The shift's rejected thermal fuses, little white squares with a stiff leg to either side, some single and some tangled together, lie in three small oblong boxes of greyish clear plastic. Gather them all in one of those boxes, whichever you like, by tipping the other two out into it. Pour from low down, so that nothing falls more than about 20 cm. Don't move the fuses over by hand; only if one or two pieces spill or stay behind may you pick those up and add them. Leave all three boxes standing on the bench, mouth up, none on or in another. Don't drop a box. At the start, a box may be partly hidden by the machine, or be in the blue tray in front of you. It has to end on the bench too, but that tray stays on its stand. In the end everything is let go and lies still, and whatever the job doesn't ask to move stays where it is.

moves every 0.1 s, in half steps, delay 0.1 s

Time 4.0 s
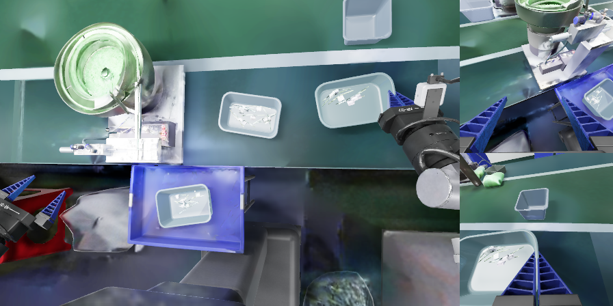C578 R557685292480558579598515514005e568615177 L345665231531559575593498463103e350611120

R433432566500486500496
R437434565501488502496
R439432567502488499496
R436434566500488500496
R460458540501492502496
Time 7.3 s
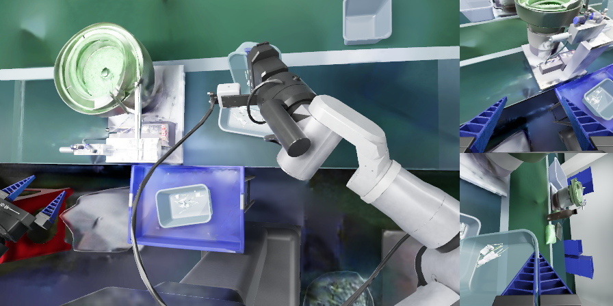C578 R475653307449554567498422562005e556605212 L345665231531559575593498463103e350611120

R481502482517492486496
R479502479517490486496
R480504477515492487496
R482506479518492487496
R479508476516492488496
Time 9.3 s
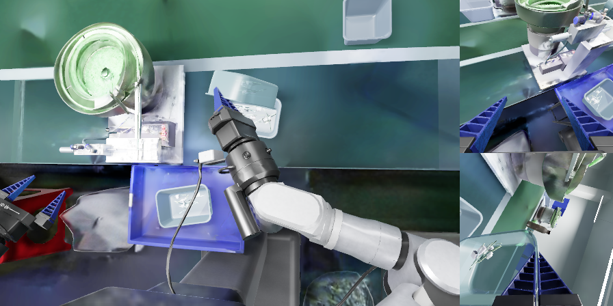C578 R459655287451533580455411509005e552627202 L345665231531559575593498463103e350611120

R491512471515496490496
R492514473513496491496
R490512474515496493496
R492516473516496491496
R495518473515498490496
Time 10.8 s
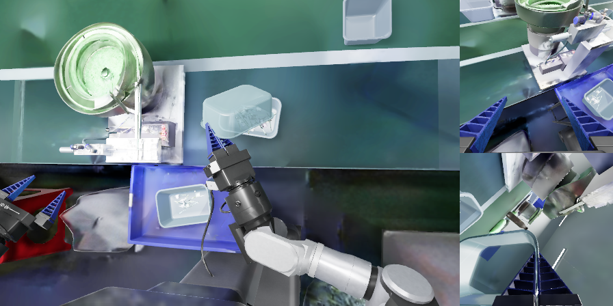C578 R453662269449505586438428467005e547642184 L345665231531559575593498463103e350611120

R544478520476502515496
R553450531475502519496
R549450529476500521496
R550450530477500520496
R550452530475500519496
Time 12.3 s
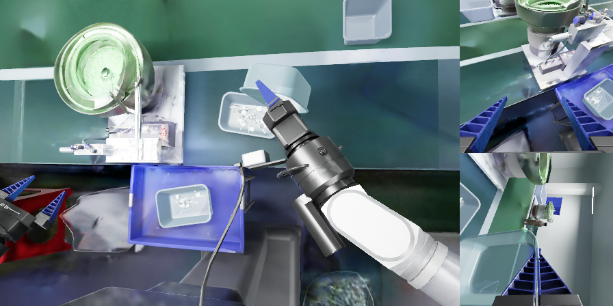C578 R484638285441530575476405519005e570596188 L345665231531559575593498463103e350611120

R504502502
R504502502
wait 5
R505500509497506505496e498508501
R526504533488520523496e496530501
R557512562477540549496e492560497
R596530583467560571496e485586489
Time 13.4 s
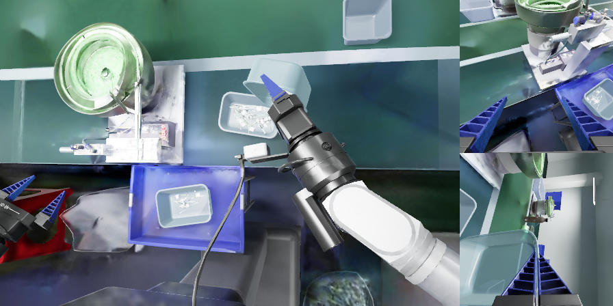C578 R490640292448528581497405531005e569603187 L345665231531559575593498463103e350611120

R633556583460576588496e476604478
R670592564453588599496e467610465
R693630531450596607496e458610452
R698660487451600609496e450602440
R683676445456598602496e448586437
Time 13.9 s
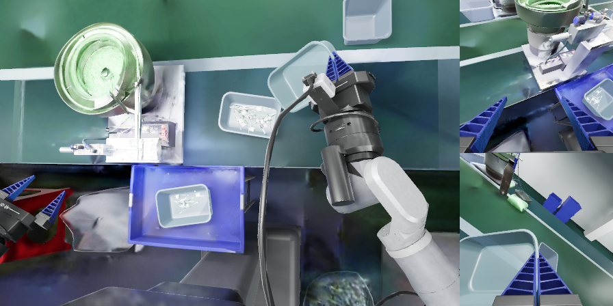C578 R526662304487535593585456528005e562625180 L345665231531559575593498463103e350611120

R648668417463588585496e450568440
R605636414471568565496e458548449
R559584440484542540496e472528468
R526532475495518515496e488510486
R503506495
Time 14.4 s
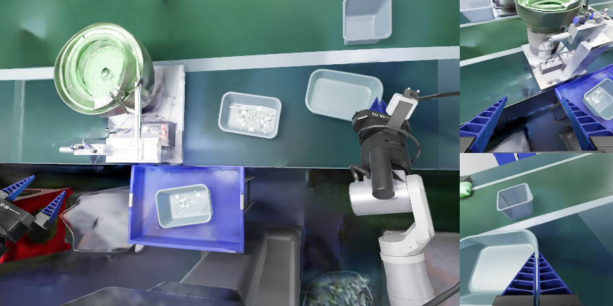C578 R555694288512558581596514475005e552639168 L345665231531559575593498463103e350611120

hold
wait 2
R497512500
R498524501
R498530501
R497528503
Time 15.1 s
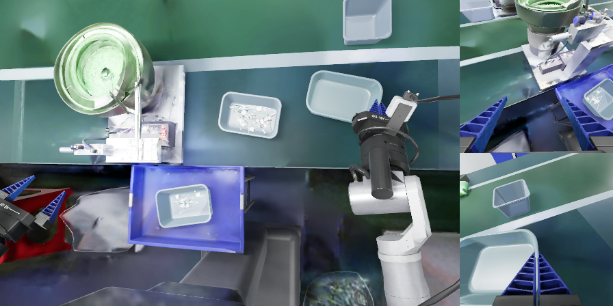C578 R555698287513558580595515474005e551641168 L345665231531559575593498463103e350611120

R496528501
R497528500
R498516501498500501527
R498506501498500501527
R500502500500500500520
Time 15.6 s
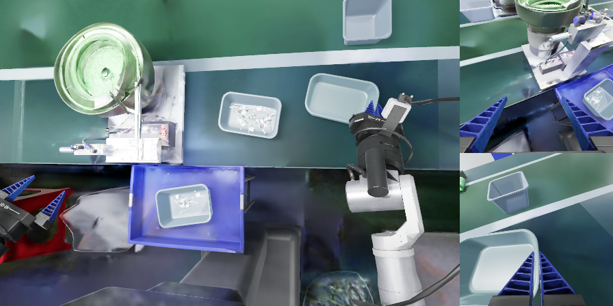C578 R554703288513558580595515474020e549642168 L345665231531559575593498463103e350611120

hold
hold
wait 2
R503474500500498500507
R507448499500498500507
R512418492502500499539
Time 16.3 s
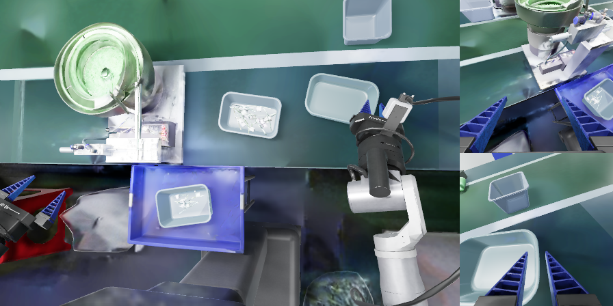C578 R555700287512559580595515474036e551641168 L345665231531559575593498463103e350611120

R511410482500500500536
R520402465502500499540
R530402450502500499535
R518444466500500500523
R508480491500500497508
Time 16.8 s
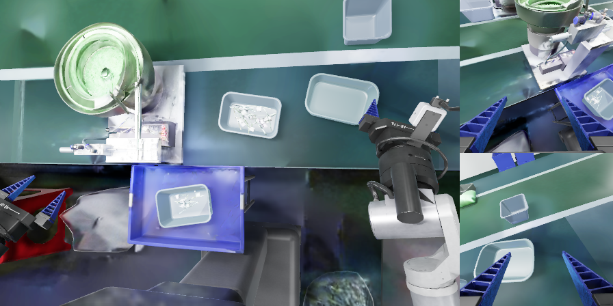C578 R560679280513558580595516474099e559630160 L345665231531559575593498463103e350611120

hold
hold
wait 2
R455512497495494510500e499502508
R341534485481480530500e494514529
R211546451464460547500e488526556
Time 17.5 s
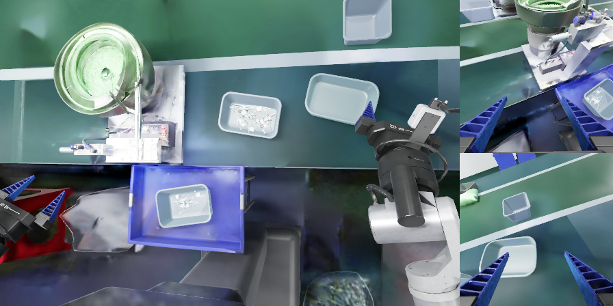C578 R552680278507562578595519476103e560629161 L345665231531559575593498463103e350611120

R293522463477468531500e490520543
R277510421468458528500e488518550
R226508346450442530500e482520568
R304492387469456522500e485516547
R374486392477462510500e489508536
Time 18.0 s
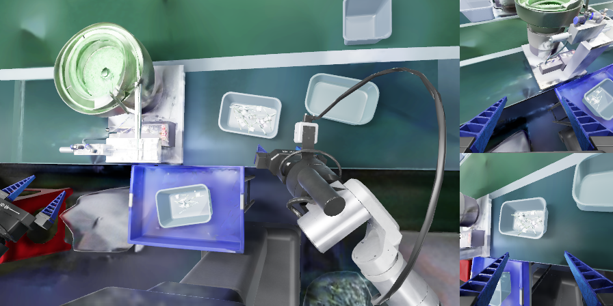C578 R489686255461579547590544500103e557634174 L345665231531559575593498463103e350611120

R403490394477464507500e491506532
R439488439490478506500e494504518
R491496492
R498500501
R500500500
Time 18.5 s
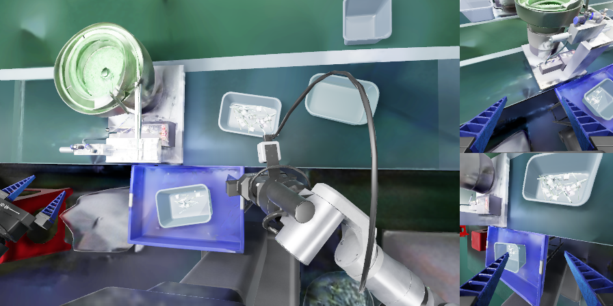C578 R474684240450582529587549510103e555635179 L345665231531559575593498463103e350611120

hold
hold
R494502500497500500500e495504510
R472514492490500501500e481516527
R439530479477498501500e458530550
R415542466469496498500e435538572
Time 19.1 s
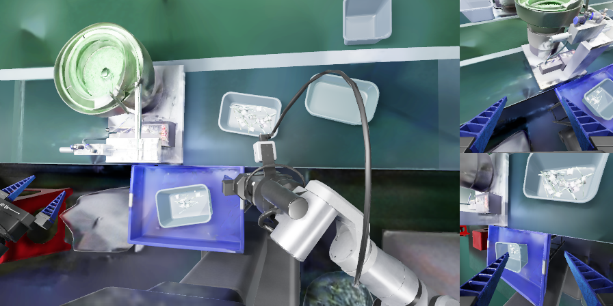C578 R470686238450583525586550508103e551637183 L345665231531559575593498463103e350611120

R400544452467490492500e417536588
R397544439469484482500e401528597
R407542433474480473500e390514599
R427538434481478463500e386500594
R454532444490478458500e388488581
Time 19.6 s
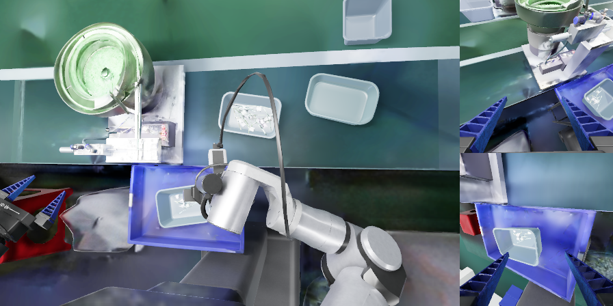C578 R446697224462593496592538504103e530644203 L345665231531559575593498463103e350611120

R476524460500480460500e402480564
R492518478505484466500e426480546
R499510490506490479500e454486527
R502506499503496492500e482494510
R503502500
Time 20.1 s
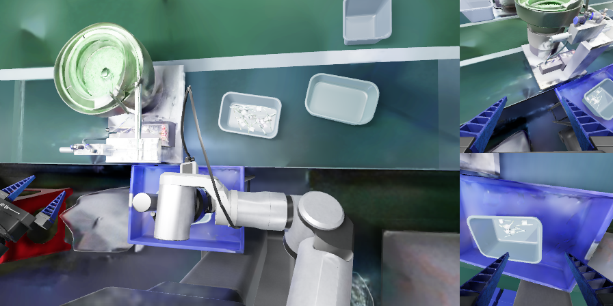C578 R441701216488599493598513516103e510641216 L345665231531559575593498463103e350611120

hold
hold
hold
R500512500500500497468
R502524499500500497469
R502530499500500500481e509486513
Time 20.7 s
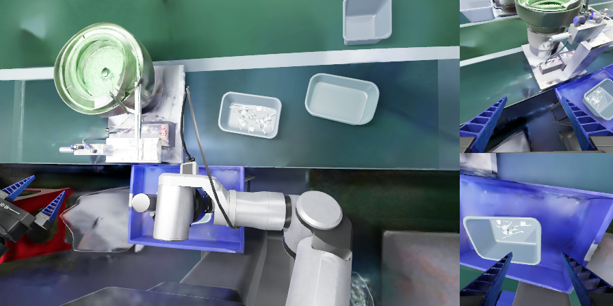C578 R441703216490599493598511517083e510640217 L345665231531559575593498463103e350611120

R503522497e513478521
R507522502502500499470
R502526499499500498470
R502530499499502498483
R502528499500502500482e502494506
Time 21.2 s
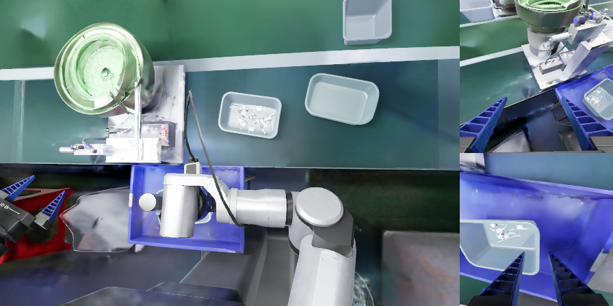C578 R442709216490599493598511516044e511639219 L345665231531559575593498463103e350611120

R502526496500500500484e504492507
R504514502500500500465
R501506502500500500472
R501502502500500500486
hold
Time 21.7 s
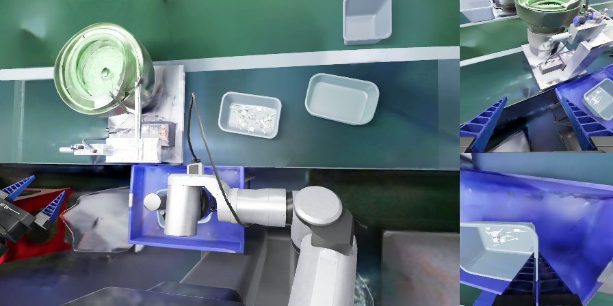C578 R442713216490599493598511516005e511638219 L345665231531559575593498463103e350611120

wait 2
R500480500
R500460500
R517436514507500499496
R539426527513498497496
R547422533514498498496e541440538
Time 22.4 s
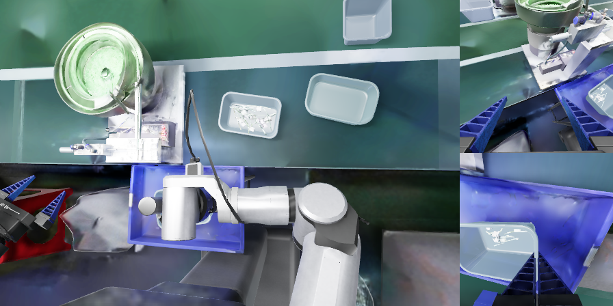C578 R445704217492600496598509516005e514634222 L345665231531559575593498463103e350611120

R544424533514498498496e541430541
R550428536516496497496
R551430535514496498496
R557428538514498498496e552424521
R558428540514498498496e554410519
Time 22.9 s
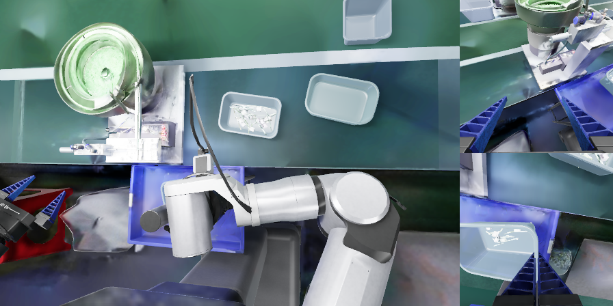C578 R458686226495600508598504518005e525620228 L345665231531559575593498463103e350611120

R558432542514498498496
R557436538514498498496
R560438538514498498496
R561438540511498498496e558418481
R535462525507498499496e535438488
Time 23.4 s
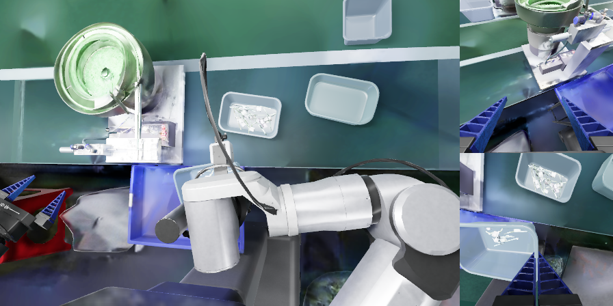C578 R474670236497598519598500520005e538603228 L345665231531559575593498463103e350611120

R509486511
R497500497
hold
hold
R497500515503500500496e498502501
R496498556513496499496e496508501
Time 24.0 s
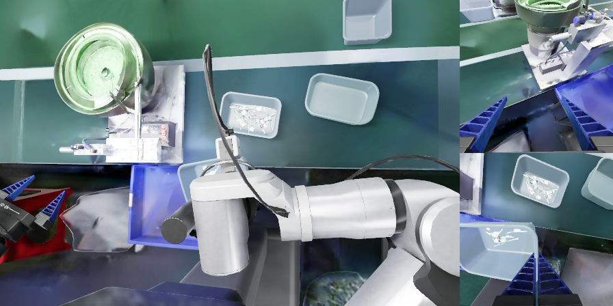C578 R477667238497598521598499521005e542597227 L345665231531559575593498463103e350611120

R501496608526494496496e494514502
R514492647533492492496e493520501
R532488668538492486496e493522501
R555482670538496477496e493524501
R570480654535496473496e490524501
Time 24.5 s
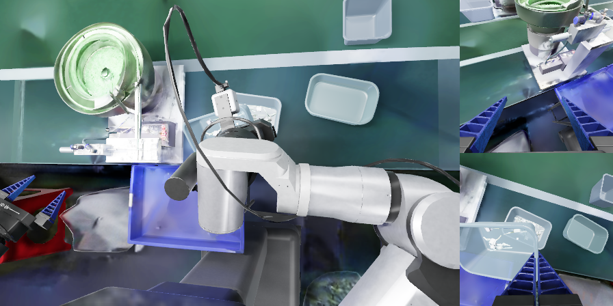C578 R482663277503586551594480527005e540601228 L345665231531559575593498463103e350611120

R577480629528498471496e494522500
R571484594517502474496e494518500
R546490553510502484496e494512500
R520496520505502493496e499506498
R505502503
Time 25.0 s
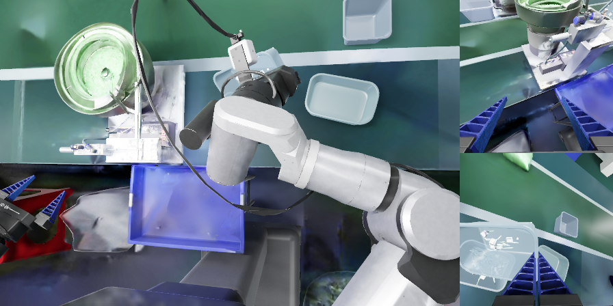C578 R496659297517575564589460523005e539605228 L345665231531559575593498463103e350611120

hold
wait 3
R494494505508490493496
R485488510516482488496
R477490507521476484496
R476492505521474484496
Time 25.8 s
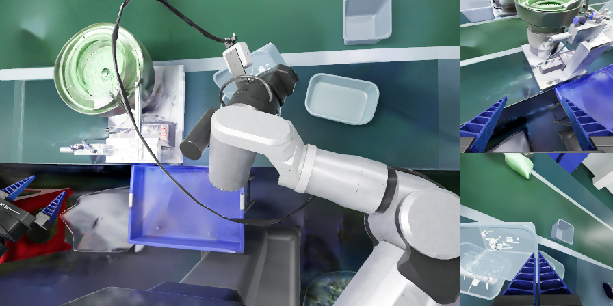C578 R495658300516568571584452526005e539605227 L345665231531559575593498463103e350611120

R476494500522474486496
R477494498524476487496
R478500493522476489496e512502492
R477500491522476489496e511502491
R478500487524478487496
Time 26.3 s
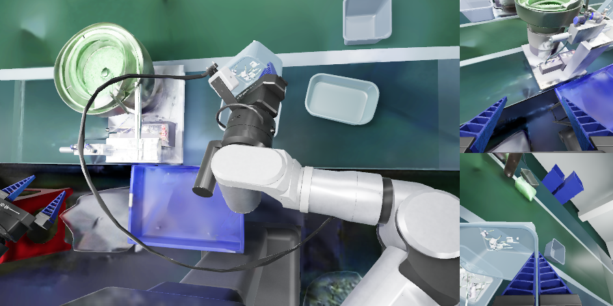C578 R489655300506549587571436531005e542607225 L345665231531559575593498463103e350611120

R478504484522478489496
R480510480523476490496
R482508479525478492496
R485512473523478493496
R486508472525478492496
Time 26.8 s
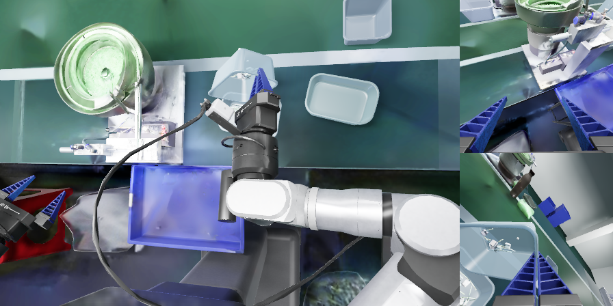C578 R483655297491527596559424527005e546611220 L345665231531559575593498463103e350611120

R492506470523480493496
R492504470523482496496
R500502479517488496496
R502506477516488497496
R499500474521484497496
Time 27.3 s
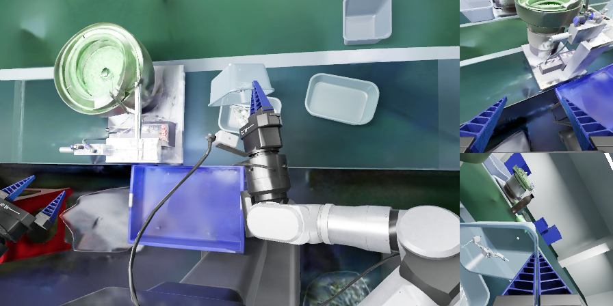C578 R481654290476507597552416519005e550615215 L345665231531559575593498463103e350611120

R503508479513488497496
R504508480514490498496
R503500476524486500496
R507510478517488498496
R509512479516488500496
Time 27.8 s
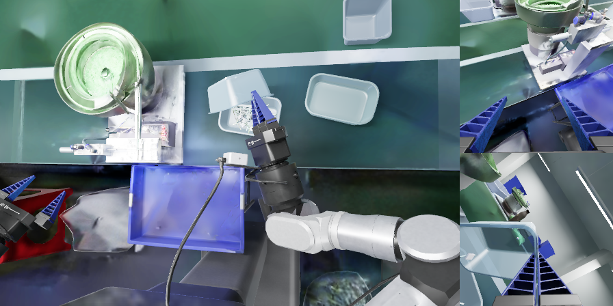C578 R480654285463490593550414510005e552618210 L345665231531559575593498463103e350611120

R507506475523486502496e505526475
R510512481516492500496e505526475
R512512484514492501496
R509506479521486506496
R513512481518490503496
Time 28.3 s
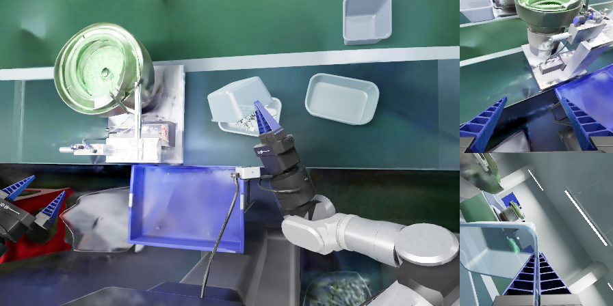C578 R482654279454473585551414501005e552623206 L345665231531559575593498463103e350611120

R514514483517490501496
R515512481520488504496e486534483
R517516483518490503496e486536481
R519514486518492506496
R519512486521490509496
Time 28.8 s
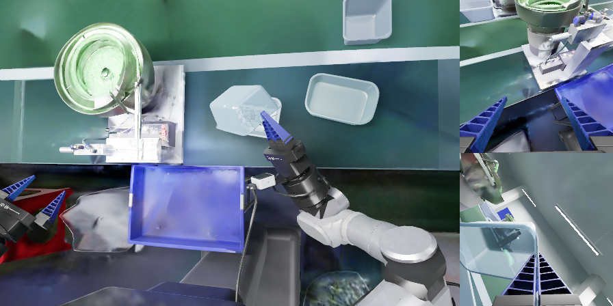C578 R485657274447458573555417493005e549630203 L345665231531559575593498463103e350611120

R517516486518490506496
R524500503498504501496
R530482519481516503496e548468479
R531470523473520508496e557454477
R531470523473520508496
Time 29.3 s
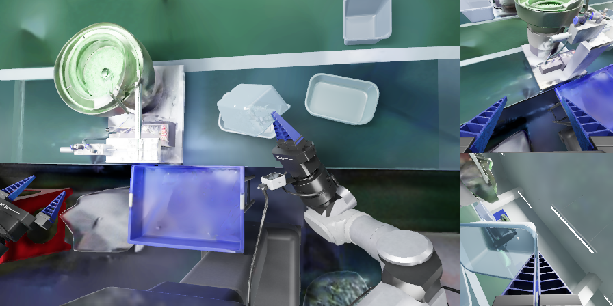C578 R491657275450456575558419491005e550631201 L345665231531559575593498463103e350611120

R530468522473518508496
R530468522473518508496
R527466522474518507496
R527468522474520507496
R525468523474518507496
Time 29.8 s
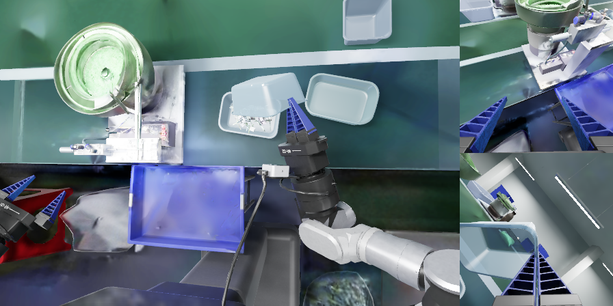C578 R500651281468476592561421500005e560618198 L345665231531559575593498463103e350611120

R524468522476516505496
R525466523476518505496
R525466523474518507496
R525462523475518508496
R527464525476518505496
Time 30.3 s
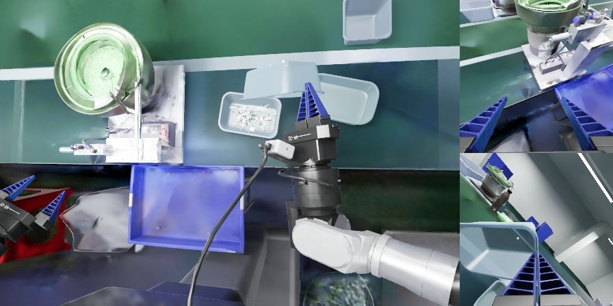C578 R509645287486499599565424509005e565606198 L345665231531559575593498463103e350611120

R527464525476518505496
R527462525476518505496
R513470515488510505496
R500480506
hold
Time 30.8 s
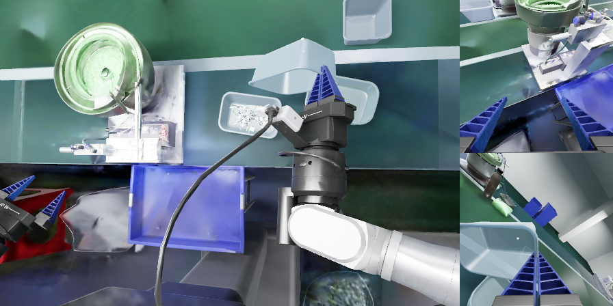C578 R515638292499517599569429513005e566595200 L345665231531559575593498463103e350611120

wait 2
R505500503500502500496e498502501
R523500517498510501496e498506504
R550502533500520506496e495510507
R575500546501530510496e494516508
R601504552499538514496e494520508
